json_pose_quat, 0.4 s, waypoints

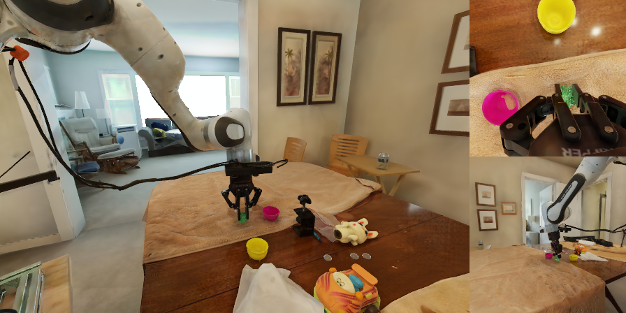R 590 -43 52, -13 -20 -97, -85 53 1, 25. Camera 204 -451 405, 63 73 -26, 75 -66 -2
{"arm": {"position": [0.590, -0.043, 0.052], "rotation": [0.106, 0.482, -0.868, 0.054], "gripper": 0.025}}

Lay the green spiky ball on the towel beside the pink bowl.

{"arm": {"position": [0.591, -0.045, 0.051], "rotation": [0.096, 0.498, -0.860, 0.053], "gripper": 0.015}}
